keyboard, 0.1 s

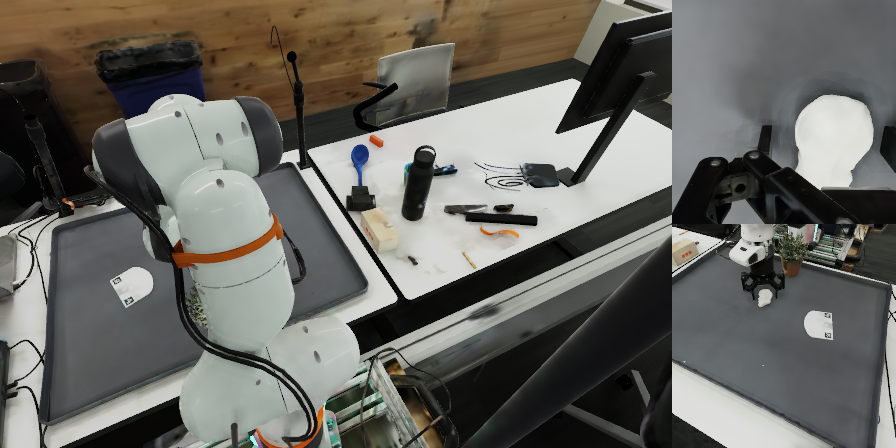R -339 875 623, 0 100 -1, -55 0 -83, 80. Camera 879, 1 74 67, 100 -1 0

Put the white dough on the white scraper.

> d3 r7 s3 q1 x41
